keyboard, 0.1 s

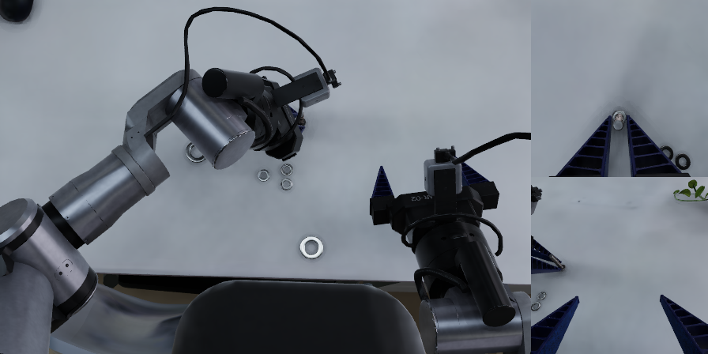R 218 1019 205, -10 58 81, 99 -1 14, 103. L 51 1113 297, 50 84 22, 40 0 -91, 21. Camera 1137, 0 98 18, 100 0 0

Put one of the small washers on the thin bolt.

L> r2 z10
